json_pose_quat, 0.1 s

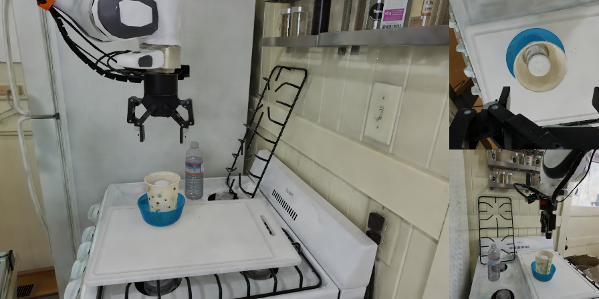R 448 124 272, 0 0 -100, 91 -42 0, 87. Camera 260 -548 490, 44 84 -32, 89 -45 5
{"arm": {"position": [0.448, 0.124, 0.272], "rotation": [0.000, -0.843, -0.537, 0.000], "gripper": 0.087}}

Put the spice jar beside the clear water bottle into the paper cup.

{"done": true}
